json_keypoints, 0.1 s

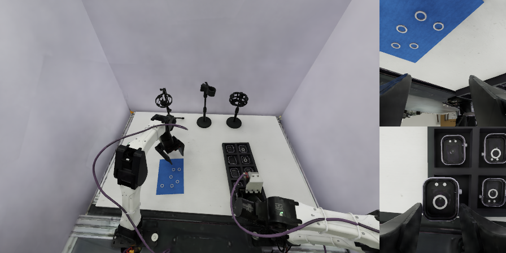R 125 -174 116, 69 3 -72, 0 -100 -3, 43. L 339 137 108, -11 -12 -99, 65 -76 2, 70. Camera -77 43 832, 66 2 -75, 0 -100 -3
{"right": {"points": [41.5, -177.3, 202.2, 124.9, -142.6, 117.0, 125.0, -205.7, 114.8]}, "left": {"points": [352.6, 151.1, 226.3, 368.3, 102.5, 108.9, 310.5, 170.9, 107.0]}}

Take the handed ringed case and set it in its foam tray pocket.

{"right": {"points": [33.3, -186.1, 174.0, 117.7, -176.0, 88.8, 117.8, -196.0, 88.8]}, "left": {"points": [347.6, 156.4, 225.8, 360.8, 109.4, 107.2, 303.6, 179.5, 107.6]}}
